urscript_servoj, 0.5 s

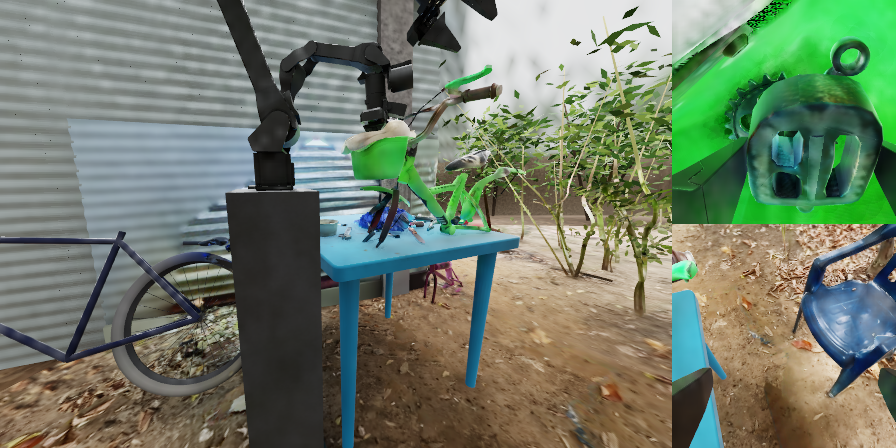R joints -12 69 73 -44 0 0, 340 -284 458, 74 -16 -65, -22 -98 -1, 86. L joints -35 110 95 -69 -1 1, 314 -10 297, 9 -4 -100, -60 -80 -2, 59. Camera -13 -641 205, 29 94 -19, 96 -29 0
servoj([-0.2117, 1.2073, 1.2699, -0.7749, 0.0024, 0.0084]) # right
rq_move(1) # right
servoj([-0.6184, 1.9121, 1.6512, -1.2100, -0.0208, 0.0186]) # left
rq_move(79) # left

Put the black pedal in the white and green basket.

servoj([-0.6184, 1.9196, 1.6410, -1.1992, -0.0220, 0.0210]) # left
rq_move(199) # left
